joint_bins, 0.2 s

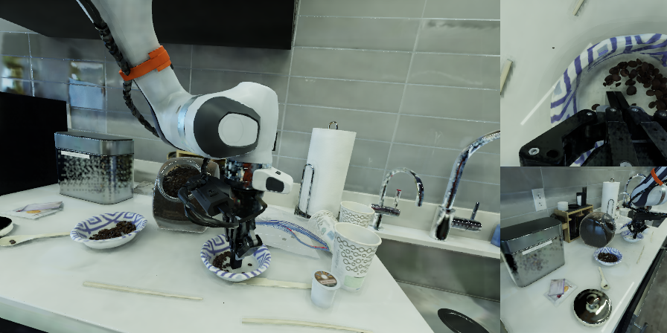R joints 8 22 -16 -118 9 140 13, 580 -80 27, -2 0 -100, 46 89 0, 4. Camera 267 -280 301, 84 51 -18, 54 -84 11

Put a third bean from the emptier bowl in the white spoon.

130 118 126 128 124 119 131 0
